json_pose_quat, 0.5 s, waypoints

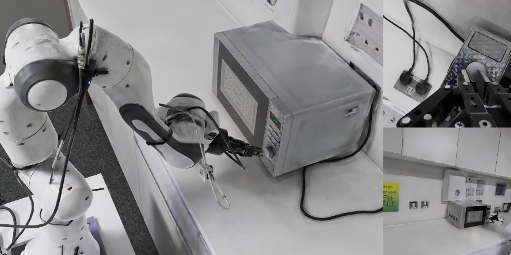R 550 -45 106, 86 -28 -42, 6 88 -47, 16. Camera 1 -807 1080, 30 66 -69, 91 -41 0
{"arm": {"position": [0.550, -0.045, 0.106], "rotation": [0.487, -0.098, 0.838, -0.226], "gripper": 0.016}}

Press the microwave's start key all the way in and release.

{"arm": {"position": [0.563, -0.060, 0.125], "rotation": [0.478, -0.208, 0.777, -0.352], "gripper": 0.000}}
